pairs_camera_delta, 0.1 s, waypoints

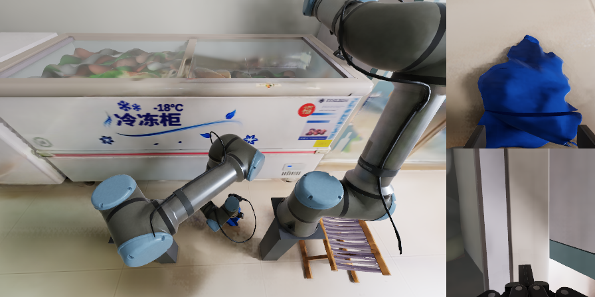R 609 -415 843, 49 58 65, 87 -35 -35, 0. L 59 436 1154, 6 50 87, 96 22 -19, 88. Camera 1220, 1 -68 -73

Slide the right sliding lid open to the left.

R: position x=+10 y=+17 z=+17 rotation rx=-0.2 ry=-0.1 rz=+0.0 grip=+1 | L: position x=-15 y=-68 z=-100 rotation rx=+0.1 ry=+0.1 rz=+0.0
